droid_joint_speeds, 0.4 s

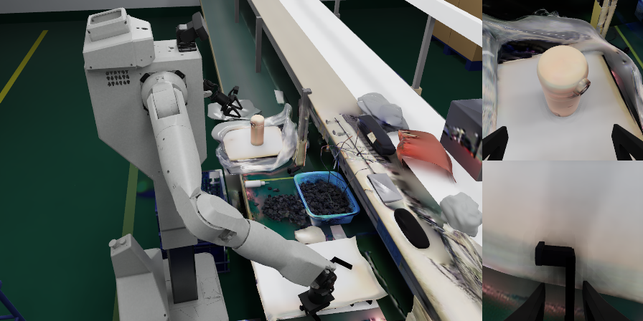R joints -9 -75 43 72 14 25 54, 387 -650 48, -5 14 -99, 96 27 -1, 32. L joints -38 31 31 -118 21 33 35, 397 464 227, 75 -27 -60, -34 -94 -1, 89. Torso joints -186. Base. Head -5 64. Camera -67 -1538 1329, 19 80 -56, 97 -23 0

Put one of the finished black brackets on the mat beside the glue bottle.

[-0.02, 0.04, 0.01, -0.03, 0.04, 0.02, -0.01, 1.00, 0.00, 0.00, 0.00, 0.00, 0.00, 0.00, 0.00, 0.00, 0.000, 0.000, 0.000, 0.000, 0.00, 0.00]
